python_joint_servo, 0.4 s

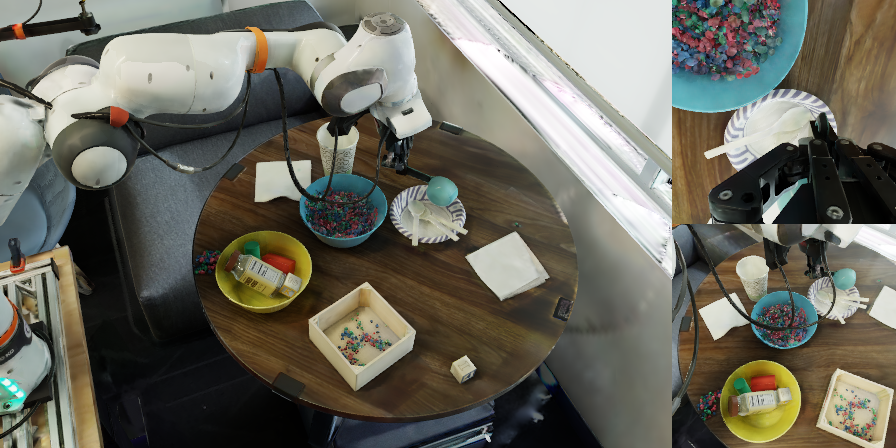R joints 4 42 -1 -67 0 120 46, 799 44 120, 17 0 -98, 67 73 12, 5. Camera 360 -745 1010, 23 60 -76, 93 -36 0
arm.servo_j([0.071, 0.732, -0.020, -1.165, -0.008, 2.096, 0.804])
arm.gripper.move(0.005)

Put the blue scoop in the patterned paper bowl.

arm.servo_j([0.074, 0.766, -0.028, -1.103, -0.039, 2.045, 0.839])
arm.gripper.move(0.000)
